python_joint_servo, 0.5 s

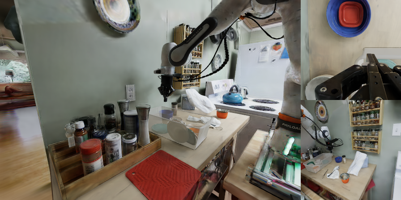R joints 12 14 6 -120 -6 137 -75, 573 169 159, 8 -2 -100, -99 -8 -7, 0. Camera 32 756 326, 75 -63 -20, -64 -76 -1
arm.servo_j([0.202, 0.240, 0.101, -2.089, -0.111, 2.395, -1.301])
arm.gripper.move(0.000)

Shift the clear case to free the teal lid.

arm.servo_j([0.258, 0.219, 0.135, -2.138, -0.122, 2.359, -1.224])
